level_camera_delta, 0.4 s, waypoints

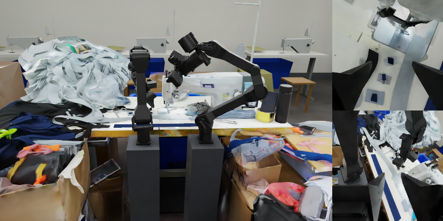R 20 260 1049, -65 61 46, 35 -30 89, 34. L -91 463 1270, 36 91 19, 46 0 -89, 84. Camera 525, 0 37 93, 100 -1 0

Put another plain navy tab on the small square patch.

R499501501499501498499 L496475497501501500502
